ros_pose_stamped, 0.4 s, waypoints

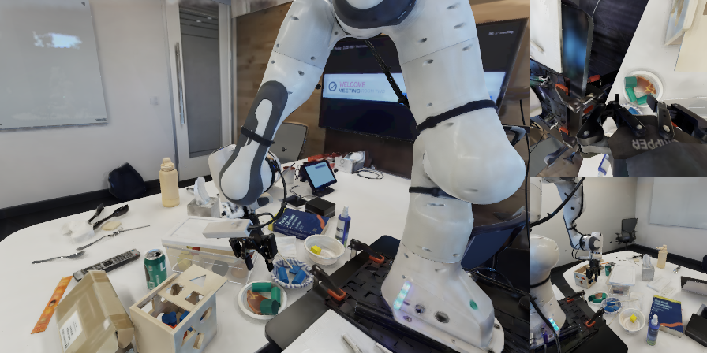R 337 171 155, -33 -14 -93, 89 29 -36, 64. Camera -93 579 633, 68 -65 -33, -68 -73 4
pose: {position: {x: 0.3370, y: 0.1714, z: 0.1551}, orientation: {x: -0.573, y: -0.799, z: 0.156, w: 0.094}}
gripper: {position: 0.0644}

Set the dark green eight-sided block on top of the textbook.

pose: {position: {x: 0.3316, y: 0.1683, z: 0.0990}, orientation: {x: -0.568, y: -0.803, z: 0.146, w: 0.106}}
gripper: {position: 0.0642}
